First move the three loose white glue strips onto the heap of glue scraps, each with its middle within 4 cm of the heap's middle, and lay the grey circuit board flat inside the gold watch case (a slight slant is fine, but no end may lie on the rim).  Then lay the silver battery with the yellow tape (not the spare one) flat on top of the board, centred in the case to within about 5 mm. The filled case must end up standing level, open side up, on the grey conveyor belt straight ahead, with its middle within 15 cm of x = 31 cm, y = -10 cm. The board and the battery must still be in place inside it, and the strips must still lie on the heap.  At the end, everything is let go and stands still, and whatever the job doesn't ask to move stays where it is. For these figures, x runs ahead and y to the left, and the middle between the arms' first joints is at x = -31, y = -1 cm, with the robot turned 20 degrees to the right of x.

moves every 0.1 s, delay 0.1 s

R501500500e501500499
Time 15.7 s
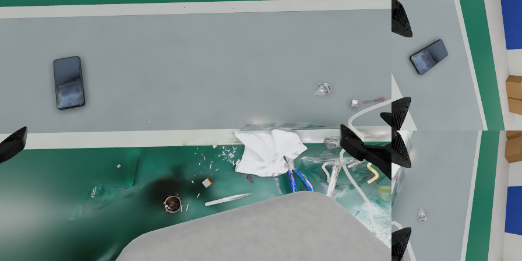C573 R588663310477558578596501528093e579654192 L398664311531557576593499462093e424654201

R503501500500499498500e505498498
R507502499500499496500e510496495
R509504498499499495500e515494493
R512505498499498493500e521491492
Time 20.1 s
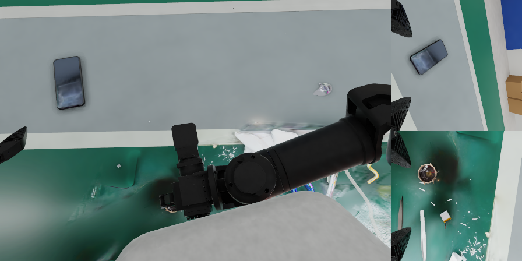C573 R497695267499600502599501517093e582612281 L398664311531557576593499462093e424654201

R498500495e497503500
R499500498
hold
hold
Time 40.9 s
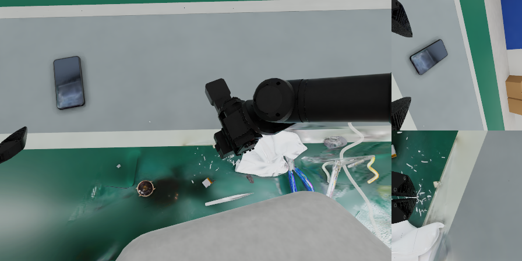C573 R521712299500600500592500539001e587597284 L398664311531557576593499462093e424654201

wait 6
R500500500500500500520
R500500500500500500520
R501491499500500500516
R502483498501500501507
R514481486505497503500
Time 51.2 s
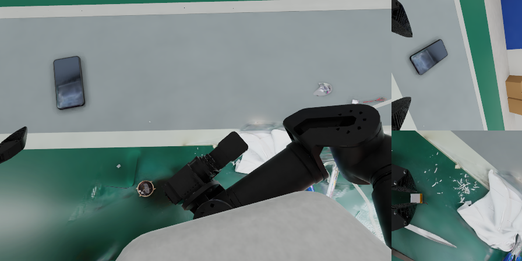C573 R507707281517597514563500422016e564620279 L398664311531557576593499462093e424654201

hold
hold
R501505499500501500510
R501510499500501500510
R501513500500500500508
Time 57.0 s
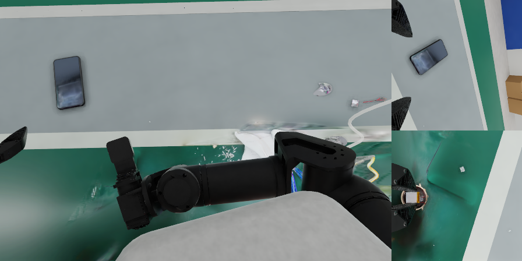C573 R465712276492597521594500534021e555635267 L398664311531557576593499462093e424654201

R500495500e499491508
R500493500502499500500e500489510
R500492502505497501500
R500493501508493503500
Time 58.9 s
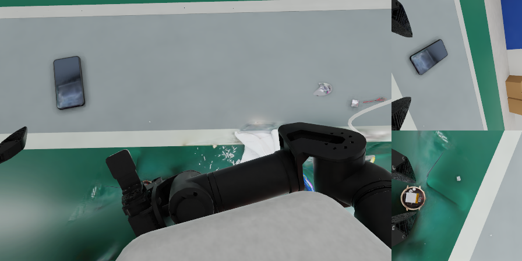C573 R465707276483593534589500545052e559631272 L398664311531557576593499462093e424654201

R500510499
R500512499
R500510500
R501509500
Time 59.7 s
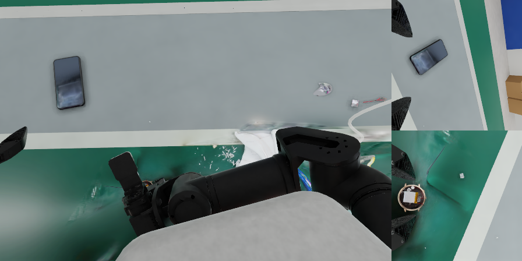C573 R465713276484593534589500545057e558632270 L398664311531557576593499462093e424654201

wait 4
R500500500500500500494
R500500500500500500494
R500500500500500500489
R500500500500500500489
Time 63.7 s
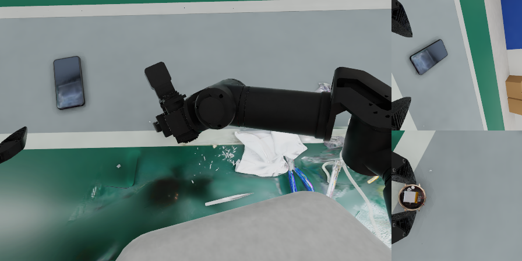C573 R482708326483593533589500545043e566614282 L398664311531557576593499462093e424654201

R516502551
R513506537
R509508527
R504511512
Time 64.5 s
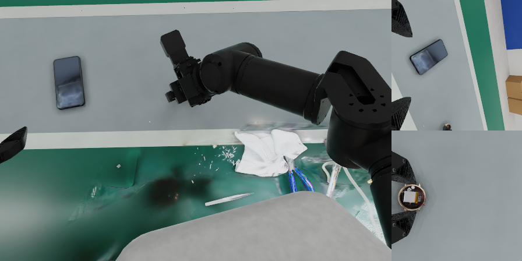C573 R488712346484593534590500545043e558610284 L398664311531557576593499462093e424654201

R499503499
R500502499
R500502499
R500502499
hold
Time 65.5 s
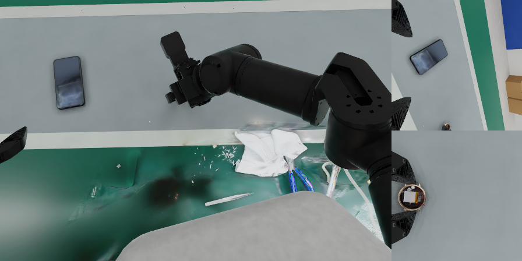C573 R488713346483593534589500545043e558611283 L398664311531557576593499462093e424654201

R500499500500500500515
R500499500500500500506
R500490500
R500481499
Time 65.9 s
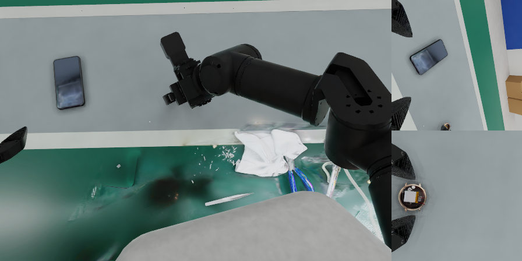C573 R488713346484593533589500545059e559610284 L398664311531557576593499462093e424654201

R503467495
R506460488
R505467488
R504478490
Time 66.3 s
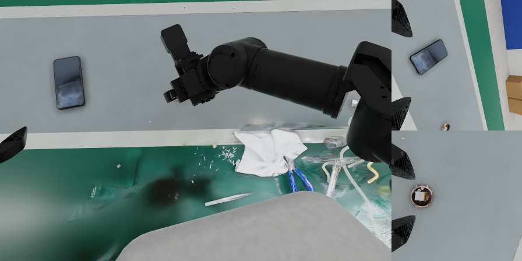C573 R490701343484593533589499545059e566606285 L398664311531557576593499462093e424654201

R502490494
R500496499
hold
hold
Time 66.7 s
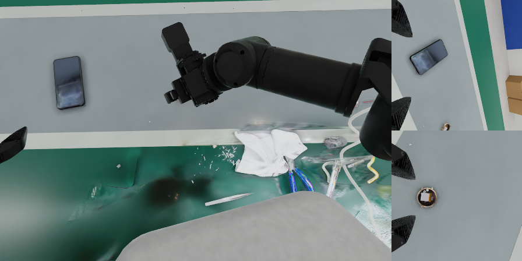C573 R491697340483593533589500545059e570605285 L398664311531557576593499462093e424654201

hold
hold
hold
hold
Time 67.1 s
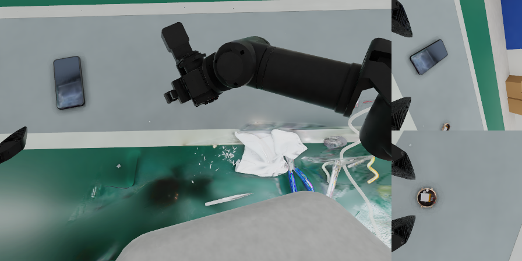C573 R491697340483593533589500545059e570604285 L398664311531557576593499462093e424654201

hold
hold
hold
hold
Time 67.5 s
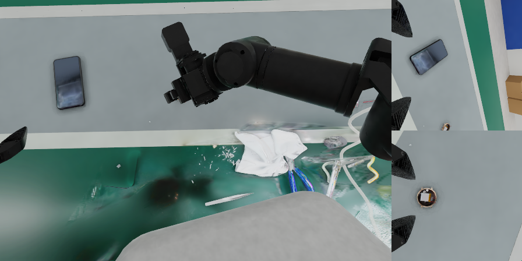C573 R491697341483593533589500545059e570604285 L398664311531557576593499462093e424654201

hold
hold
hold
hold
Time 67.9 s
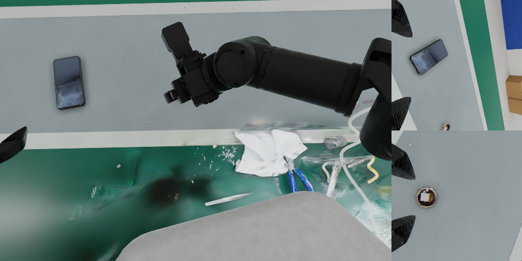C573 R491697341483593533589500545059e570604285 L398664311531557576593499462093e424654201

done
